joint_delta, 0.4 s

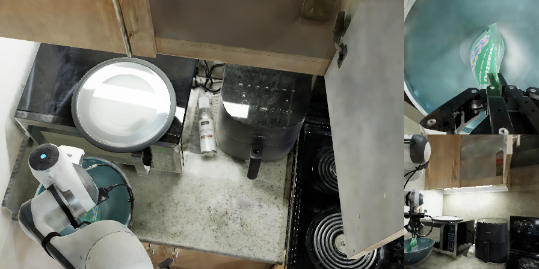R joints 9 19 29 -110 -12 127 5, 497 363 178, 0 0 -100, -63 77 0, 6. Camera 162 -20 1532, 38 3 -92, 9 -100 0

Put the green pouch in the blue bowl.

R502500500504499492502543
